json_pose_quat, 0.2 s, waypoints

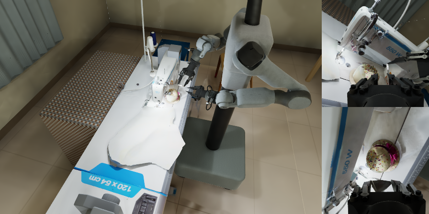R 322 33 145, 35 38 -86, -82 -31 -48, 49. L 271 92 160, 82 -46 -34, -15 -74 65, 23. Camera 171 1116 1068, 18 -66 -73, -96 -27 0
{"right": {"position": [0.322, 0.033, 0.145], "rotation": [0.265, -0.809, 0.522, -0.046], "gripper": 0.049}, "left": {"position": [0.271, 0.092, 0.160], "rotation": [0.343, 0.813, 0.103, 0.460], "gripper": 0.023}}

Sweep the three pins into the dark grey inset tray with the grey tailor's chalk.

{"right": {"position": [0.315, 0.049, 0.142], "rotation": [0.273, -0.783, 0.559, -0.018], "gripper": 0.030}, "left": {"position": [0.268, 0.084, 0.158], "rotation": [0.348, 0.812, 0.104, 0.457], "gripper": 0.022}}
